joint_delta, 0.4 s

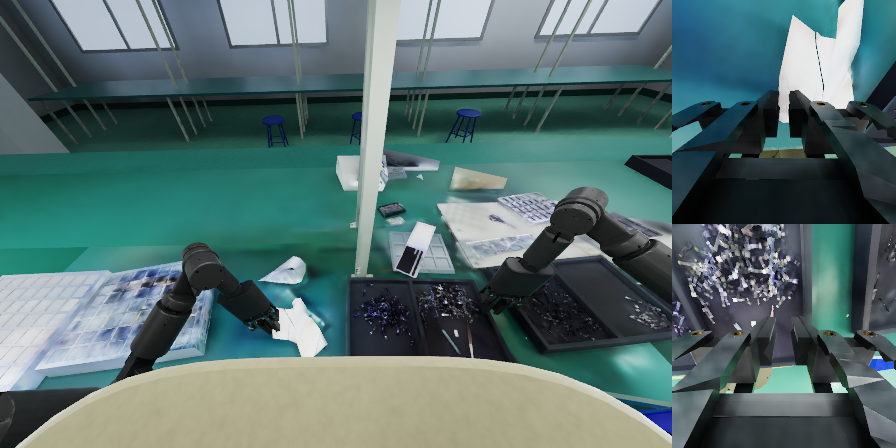R joints -43 37 49 -106 69 108 47, 420 -429 116, 0 0 -100, -14 -99 0, 17. L joints -103 -92 125 -113 -23 116 -62, 403 209 46, -5 -28 -96, 25 -93 26, 9. Torso joints 93. Base. Camera 113 -1 746, 73 2 -68, 0 -100 -3

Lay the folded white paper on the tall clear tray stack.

R500500500500500500500503 L368444445481397659437491 B500500500
